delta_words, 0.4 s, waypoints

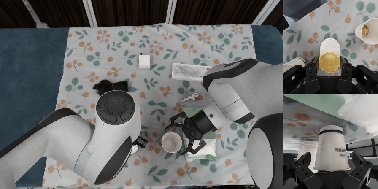R 114 775 117, -77 46 -45, 50 0 -87, 85. L -44 688 117, 0 100 0, -87 0 50, 42. Camera 837, 0 93 36, 100 0 0

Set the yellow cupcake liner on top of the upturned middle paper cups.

R right 29 up 19 away 20 tipaway 1 tipright 2 open 1 L down 6 tipaway 0 close 40
